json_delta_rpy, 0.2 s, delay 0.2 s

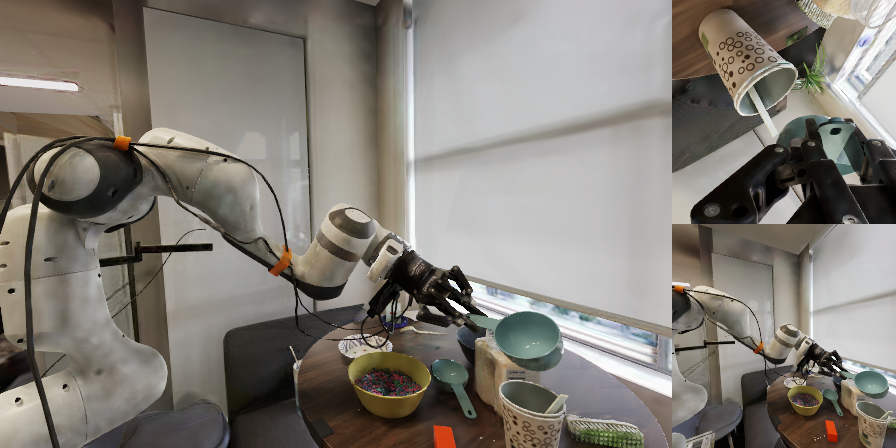R 623 -185 214, 47 -69 -55, 82 9 57, 24. Camera 165 -553 434, 44 90 -7, 90 -44 -3

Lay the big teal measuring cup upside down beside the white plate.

{"arm": {"grip": 0.00}}
